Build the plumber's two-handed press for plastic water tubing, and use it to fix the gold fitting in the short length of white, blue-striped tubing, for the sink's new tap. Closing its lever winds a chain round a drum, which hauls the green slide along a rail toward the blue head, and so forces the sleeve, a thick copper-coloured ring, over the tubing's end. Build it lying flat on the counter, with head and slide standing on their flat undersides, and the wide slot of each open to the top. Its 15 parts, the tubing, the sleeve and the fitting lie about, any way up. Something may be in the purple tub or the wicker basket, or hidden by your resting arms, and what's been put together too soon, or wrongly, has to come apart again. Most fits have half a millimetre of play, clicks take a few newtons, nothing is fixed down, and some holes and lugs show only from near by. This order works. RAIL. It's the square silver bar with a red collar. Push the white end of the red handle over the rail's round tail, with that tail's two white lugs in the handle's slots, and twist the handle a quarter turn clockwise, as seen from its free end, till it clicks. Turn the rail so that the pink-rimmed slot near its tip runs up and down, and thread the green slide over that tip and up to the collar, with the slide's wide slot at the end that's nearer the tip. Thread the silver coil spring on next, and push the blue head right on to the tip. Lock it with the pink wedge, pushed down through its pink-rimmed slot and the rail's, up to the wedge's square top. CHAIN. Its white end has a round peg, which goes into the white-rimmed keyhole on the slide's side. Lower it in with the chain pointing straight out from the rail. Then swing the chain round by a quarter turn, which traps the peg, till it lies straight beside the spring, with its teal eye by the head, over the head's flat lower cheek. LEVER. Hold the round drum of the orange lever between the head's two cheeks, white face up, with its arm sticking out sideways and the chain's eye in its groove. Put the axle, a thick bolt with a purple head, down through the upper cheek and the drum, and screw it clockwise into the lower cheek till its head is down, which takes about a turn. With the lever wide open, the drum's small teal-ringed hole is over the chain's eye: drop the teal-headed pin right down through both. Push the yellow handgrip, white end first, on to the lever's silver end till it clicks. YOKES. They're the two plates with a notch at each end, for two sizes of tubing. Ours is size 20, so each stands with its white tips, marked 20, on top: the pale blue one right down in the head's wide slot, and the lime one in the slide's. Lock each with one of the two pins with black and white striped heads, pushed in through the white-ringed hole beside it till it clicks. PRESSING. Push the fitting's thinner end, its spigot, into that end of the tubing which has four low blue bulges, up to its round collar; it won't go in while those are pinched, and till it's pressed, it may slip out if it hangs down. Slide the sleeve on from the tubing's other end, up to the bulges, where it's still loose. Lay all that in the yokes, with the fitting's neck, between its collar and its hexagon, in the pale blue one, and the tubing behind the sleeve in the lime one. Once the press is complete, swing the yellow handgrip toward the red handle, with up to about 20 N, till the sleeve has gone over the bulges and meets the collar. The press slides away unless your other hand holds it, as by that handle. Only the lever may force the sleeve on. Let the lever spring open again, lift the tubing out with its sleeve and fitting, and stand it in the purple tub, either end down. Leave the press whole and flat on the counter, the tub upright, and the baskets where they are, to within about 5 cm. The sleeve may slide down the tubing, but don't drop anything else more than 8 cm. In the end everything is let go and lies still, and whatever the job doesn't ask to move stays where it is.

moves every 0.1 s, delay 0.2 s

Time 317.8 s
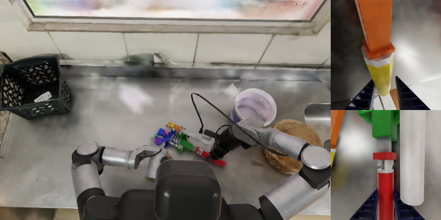C566 R554792319456589485543535583026e619695289 L533794282553583481578462549035e429740304

L438499472499529500500
L436499477499529500500
L435499486499529500500
L433499492499529501500
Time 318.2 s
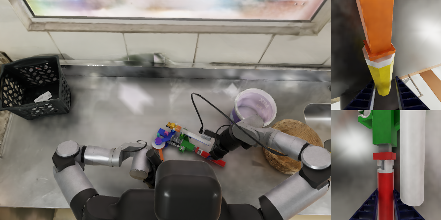C566 R554792319456589485543535583026e619695289 L507794272540583460592461512035e415731301

L441499500499525501500
L448499504499522501500e487490491
L465499504499515500500e492496493
L478499503499509500500
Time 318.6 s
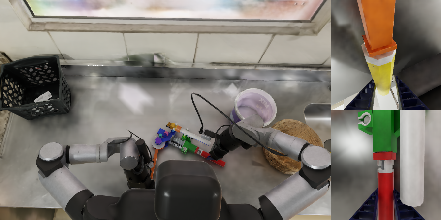C566 R554792319456589485543536583026e619695289 L481794271520583448589463475035e407724297

L491499500500504500500
L498499499
L501498498
L502498498
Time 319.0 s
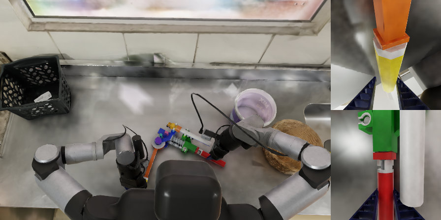C566 R554792319456589485543536583026e619695289 L475794273516583447588463469035e405722296

L502499498
L502499498
L502499499
L502499499
L502499499
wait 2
L501500499499500499464
L503500499499500499464
L501500499500500500475
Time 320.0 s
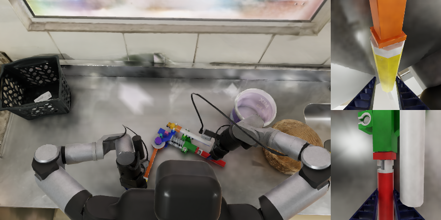C566 R554792319456589485543536583026e619695289 L476793272516583446587462469026e405722296

L500500499500500500475
L500500501500500500475
L501500502
L501500503
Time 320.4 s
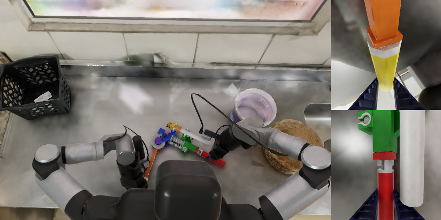C566 R554792319456589485543536583026e619695289 L476793272517582446587462469026e405723296

L501500504
L501501504
L501501504
L500501504
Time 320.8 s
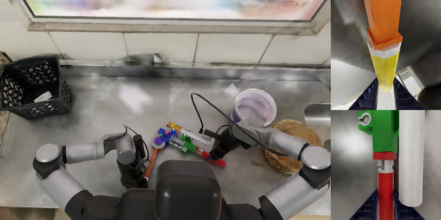C566 R554792319456589485543536583026e619695289 L476793272516582445587462469026e405723296

L500500503
L500500503
L500500503
L500501503
